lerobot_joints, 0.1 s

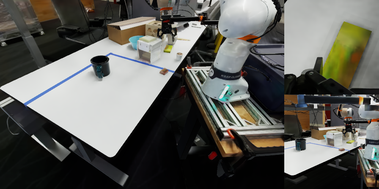R joints -57 43 -23 -90 19 102 2, 543 151 55, -47 -7 -88, -3 100 -6, 88. Camera -529 407 466, 75 -5 -66, -5 -100 1
{"j1.pos": -56.9, "j2.pos": 43.2, "j3.pos": -23.5, "j4.pos": -89.7, "j5.pos": 18.6, "j6.pos": 101.9, "j7.pos": 1.5, "grip.pos": 100}

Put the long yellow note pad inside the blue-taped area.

{"j1.pos": -56.3, "j2.pos": 42.3, "j3.pos": -23.6, "j4.pos": -94.0, "j5.pos": 18.8, "j6.pos": 106.7, "j7.pos": 0.4, "grip.pos": 100}
